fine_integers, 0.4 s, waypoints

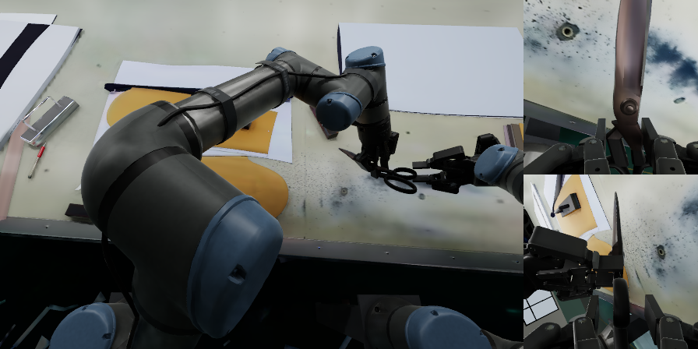R 366 -389 166, 18 88 -45, -39 -36 -85, 42. L 389 -313 130, -41 -37 -83, 59 -80 6, 33. Camera 74 7 759, 43 0 -90, 1 -100 0
36591,-38938,16634,-19683,5208,728,4153,38912,-31280,12959,26707,8499,-7692,3282

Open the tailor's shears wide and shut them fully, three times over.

36963,-36993,15741,-19686,5197,721,206,38895,-31283,12942,26702,8486,-7689,51
